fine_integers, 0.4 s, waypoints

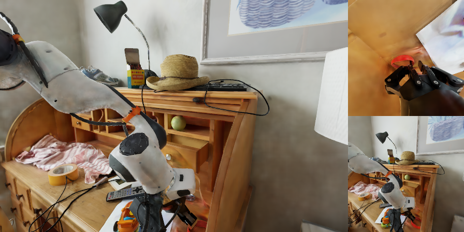R 628 -410 21, 48 -13 -87, 26 96 0, 28. Camera 236 -662 454, 77 61 -20, 62 -78 0
62802,-40972,2110,3501,26049,-957,2817

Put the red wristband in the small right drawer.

62678,-40815,2310,3496,25978,-998,2
